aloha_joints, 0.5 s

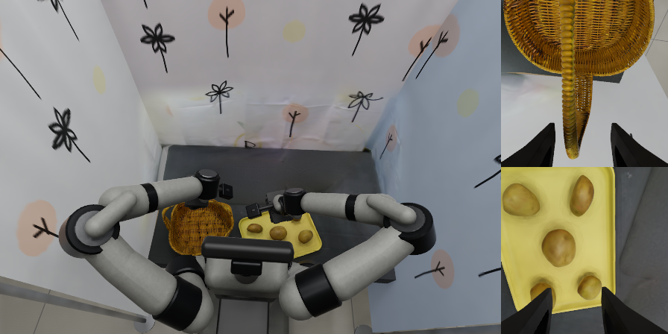R joints -114 55 -113 -138 35 37 -34, 236 -81 219, 8 10 -99, 95 30 11, 35. L joints -138 53 -116 -132 48 58 -54, 226 189 295, -4 27 -96, -99 -15 0, 39. Camera -157 -1 1197, 51 1 -86, 7 -100 2
[-2.400, 0.925, -2.025, -2.308, 0.833, 1.020, -0.951, 0.43, -1.998, 0.966, -1.973, -2.415, 0.604, 0.647, -0.593, 0.39]

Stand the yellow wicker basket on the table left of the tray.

[-2.540, 0.931, -1.963, -2.278, 0.798, 1.007, -1.158, 0.44, -1.998, 0.966, -1.973, -2.415, 0.604, 0.647, -0.593, 0.40]
